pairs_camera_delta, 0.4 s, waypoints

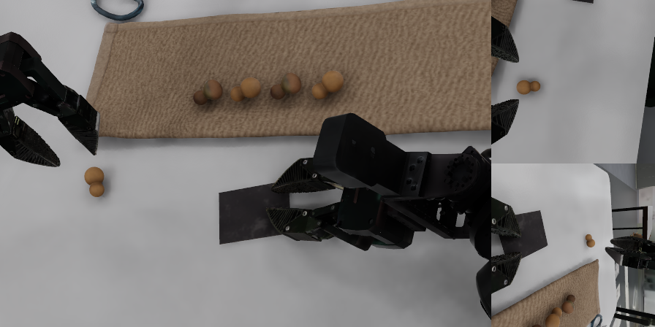R 35 39 799, -64 5 76, 27 -92 29, 20. L -195 -11 861, 41 56 72, -91 25 33, 48. Camera 710, -39 -38 -84

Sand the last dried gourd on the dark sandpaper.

R: position x=+5 y=+6 z=+4 rotation rx=-0.8 ry=+0.9 rz=-0.4 grip=-1 | L: position x=-1 y=+9 z=+10 rotation rx=-3.6 ry=-2.5 rz=-3.5 grip=+1
